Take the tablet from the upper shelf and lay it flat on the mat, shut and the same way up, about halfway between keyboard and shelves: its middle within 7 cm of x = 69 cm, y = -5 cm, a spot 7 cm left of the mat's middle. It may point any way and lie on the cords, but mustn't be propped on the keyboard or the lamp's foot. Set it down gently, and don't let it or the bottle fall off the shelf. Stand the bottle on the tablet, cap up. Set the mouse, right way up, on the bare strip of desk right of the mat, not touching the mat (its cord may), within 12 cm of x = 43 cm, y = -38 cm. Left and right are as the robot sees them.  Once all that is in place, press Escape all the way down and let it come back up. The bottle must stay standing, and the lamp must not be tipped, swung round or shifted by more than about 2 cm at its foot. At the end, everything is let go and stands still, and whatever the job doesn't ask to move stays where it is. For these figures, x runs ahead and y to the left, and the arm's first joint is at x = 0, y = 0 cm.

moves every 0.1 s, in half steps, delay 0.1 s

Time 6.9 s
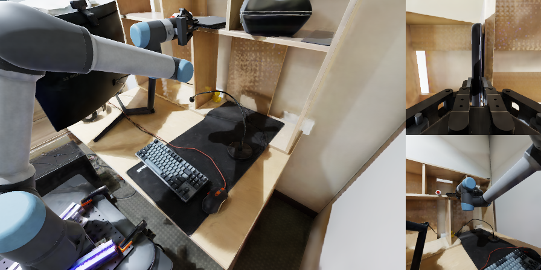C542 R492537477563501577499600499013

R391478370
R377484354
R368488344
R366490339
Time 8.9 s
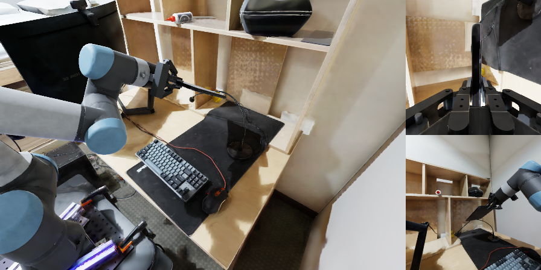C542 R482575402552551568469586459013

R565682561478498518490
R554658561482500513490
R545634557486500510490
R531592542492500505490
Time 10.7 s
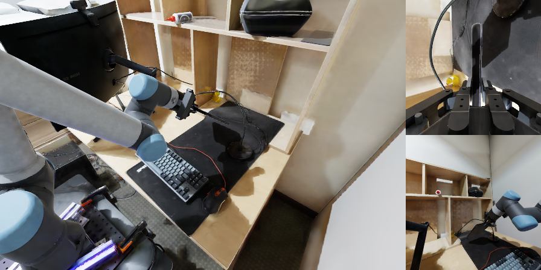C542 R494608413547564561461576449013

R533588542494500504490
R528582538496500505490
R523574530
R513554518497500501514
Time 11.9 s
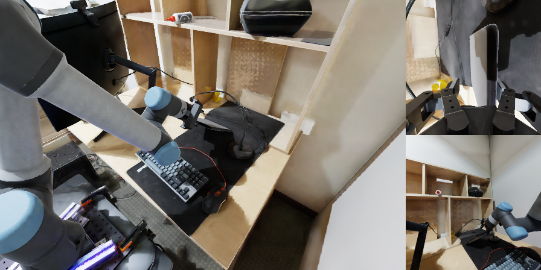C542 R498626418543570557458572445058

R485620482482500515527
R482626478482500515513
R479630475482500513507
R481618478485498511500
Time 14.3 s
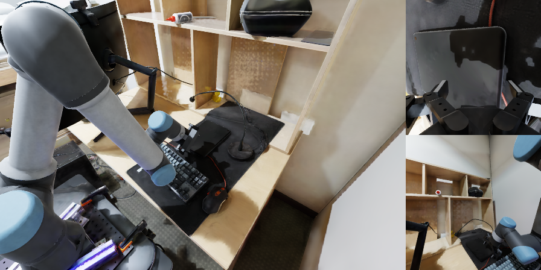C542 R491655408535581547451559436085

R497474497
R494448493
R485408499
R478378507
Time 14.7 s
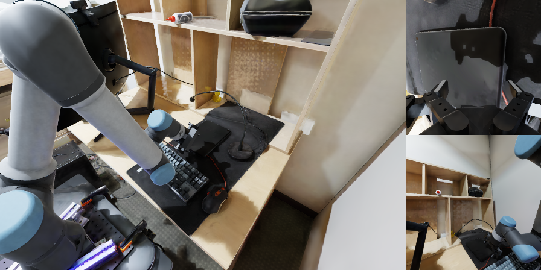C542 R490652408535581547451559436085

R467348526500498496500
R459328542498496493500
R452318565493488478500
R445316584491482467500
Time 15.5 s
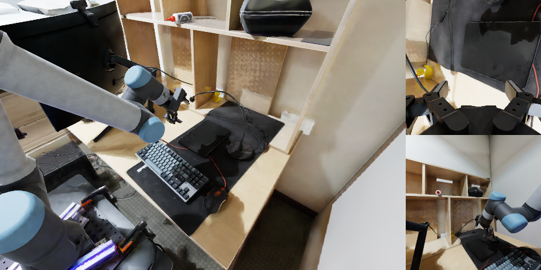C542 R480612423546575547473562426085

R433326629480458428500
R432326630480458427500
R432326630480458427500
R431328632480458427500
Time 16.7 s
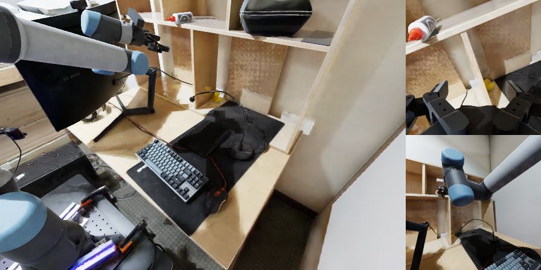C542 R457551470568534565561523424085

R478384645484470445500
R490408631487474455500
R495442594492482471500
R496466563496488482500
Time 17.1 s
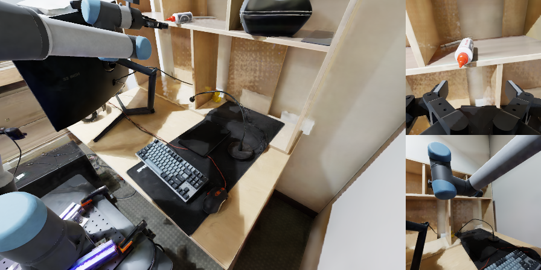C542 R455537487566523572573504432085

R497486537497494490500
R496496522
R495500513
R497504509
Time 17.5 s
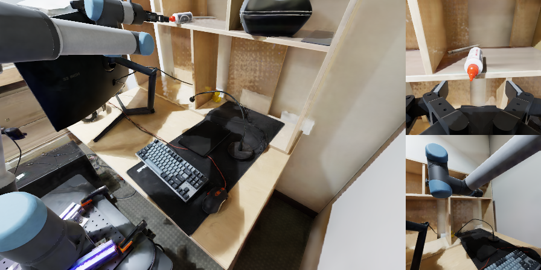C542 R455535490565521573575500433085

R496504505
R499504504
hold
hold
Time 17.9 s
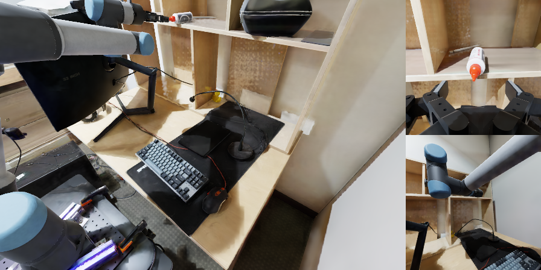C542 R454535491565521573575500434085

hold
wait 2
R511500511509504493475
R519504524516508487475
R535506543523512479475
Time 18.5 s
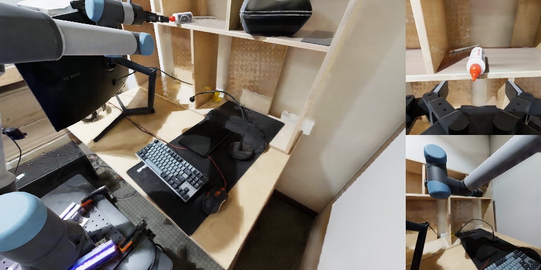C542 R455535492566519573574500433084

R545508557529514473490
R553506565526512476490
R555506563520510482500
R555504559513506488500
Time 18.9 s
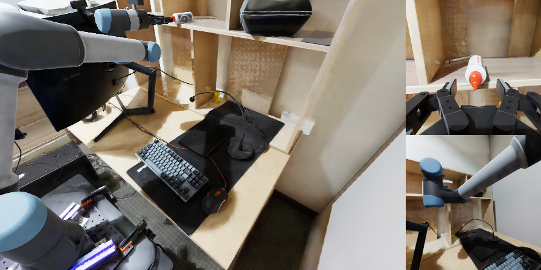C542 R460536498570506571571500430060

R556504555507504494500
R545502540
R533502527
R520502516500500500460
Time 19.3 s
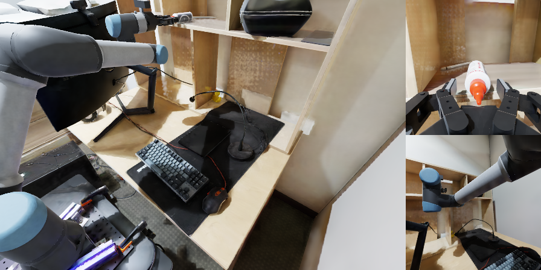C542 R466536505572500570570500428060

R512502509500500500460
R507502505500500500460
R502500501
R499500497500500500460
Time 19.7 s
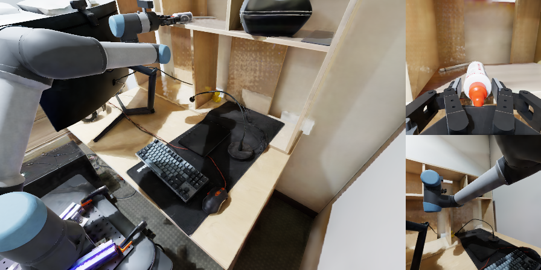C542 R467536506572500569569500428042

R497500497500500500461
R497500497500500500462
R497500497500500500462
R497500497
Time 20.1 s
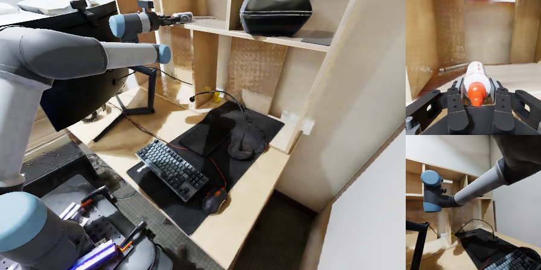C542 R468536506572500569569500428038

hold
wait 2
R489482485
R476466472
R451458437
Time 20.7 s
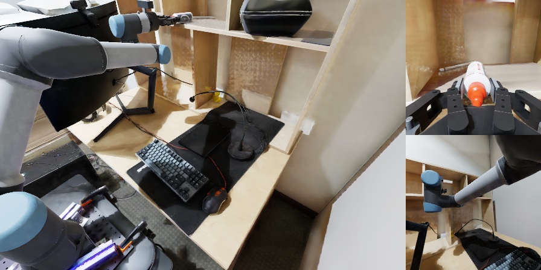C542 R467536506572500569569500428038

R428454407
R413466374497500503490
R404480347493500506490
R439524338480498518490
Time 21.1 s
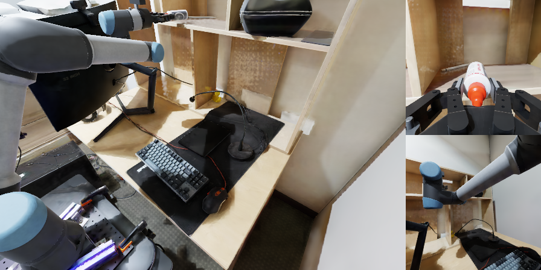C542 R459532494572502569569500428038

R475562337468496529490
R521598348456494539490
R555624358448494547490
R576640366443494551490
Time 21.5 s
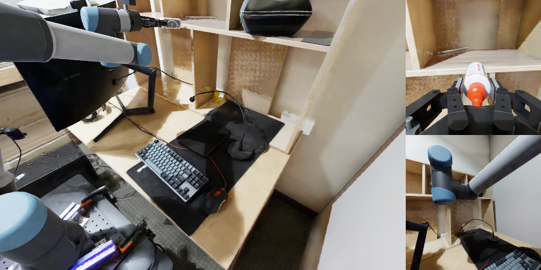C542 R457539478570517569571498429038

R586648372441494555490
R592650374440494557490
R594650375440494557490
R594650375440496557490
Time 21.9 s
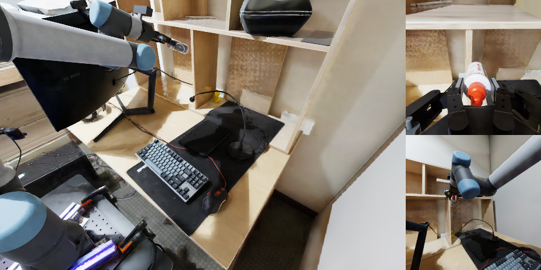C542 R467557463561548563573496432038

R593650377439494556490
R593648377439494556490
R593648377439494556490
R593646381441494555490
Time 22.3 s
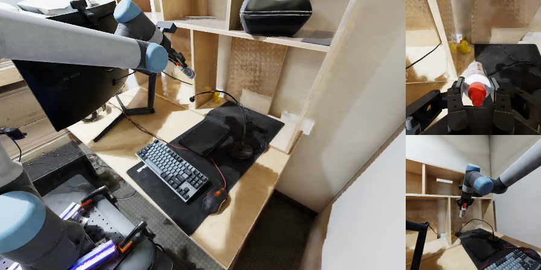C542 R479576448545576547575496435038

R593648383441494555490
R590658395443494551490
R587664404445494550490
R581674421448494547490
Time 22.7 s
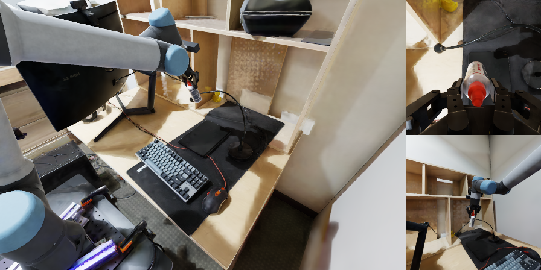C542 R490595434525593526578497437038

R575680436452496544490
R562660455461496537490
R551640468468496529490
R535598481480498518490
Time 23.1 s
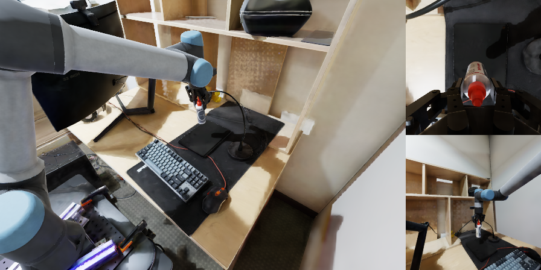C542 R500618426504600505579500439038

R523562489488498510490
R514532497493500506490
R509514499
R506506500
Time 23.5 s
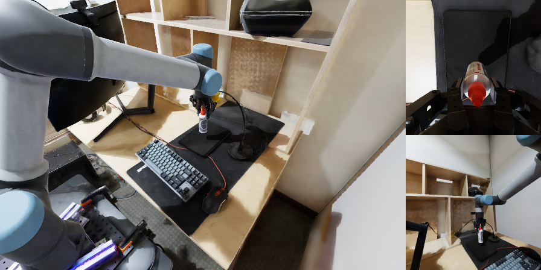C542 R502625424500600500580500440038

R504502500
hold
hold
hold
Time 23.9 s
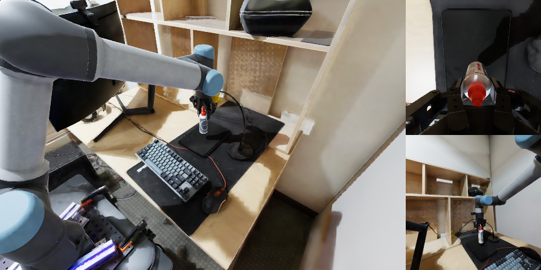C542 R503626424499600500580500440038

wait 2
R499524502
R501550503502500501490
R501564503
R500570500
R500554500
R498538499
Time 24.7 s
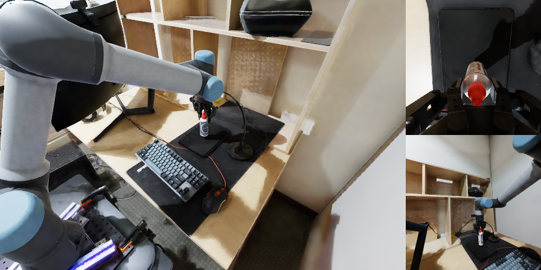C542 R503632425500600500580501440038

R498522499502500501518
R496514499502500501518
R496508499500500500518
R496506499500500500518
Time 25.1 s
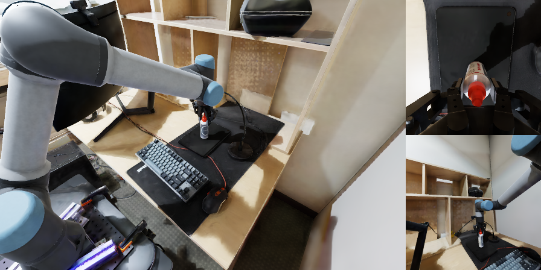C542 R504635425500600501580501440043

R496504499500500500513
R497502501
R497502501
hold
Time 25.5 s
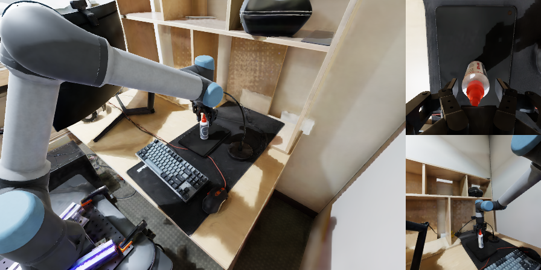C542 R503635424500600501580501440056

hold
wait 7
R499472497500500500529
R498446495500500500529
R497400486500500500529
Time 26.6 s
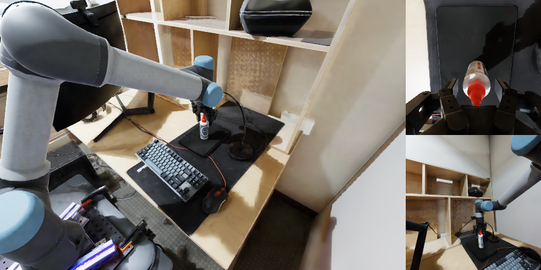C542 R503635424499600501580501439056

R498360478500500500529
R506366434501500498515
R513384392
R522420350
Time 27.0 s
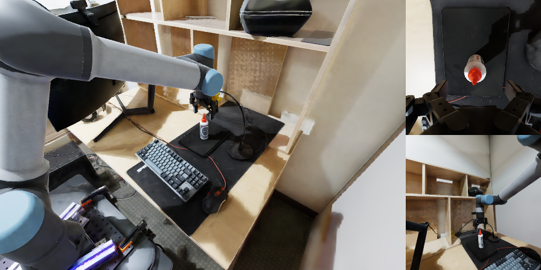C542 R502623421499600500580501440085

R526452322
R530478306
R530496300
R529512297
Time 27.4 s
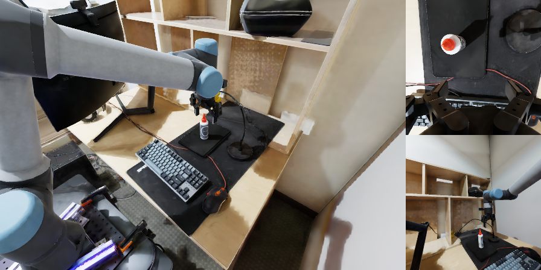C542 R505616402499600501580501440085

R529524297
R528540299
R527550301500502500500
R526564305
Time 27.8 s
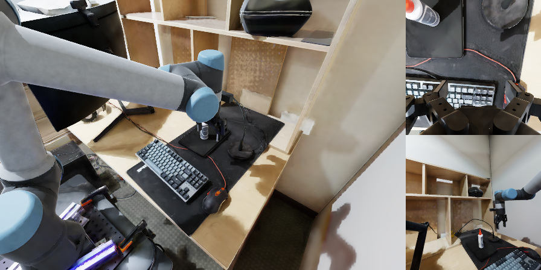C542 R509619378499600501580501440085

R524574308498504499500
R523582312
R521586313499506497500
R519594328
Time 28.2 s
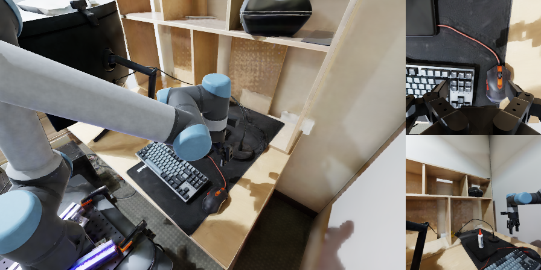C542 R513630353499600500579501438085

R518602342
R513600375
R510598404
R504572437
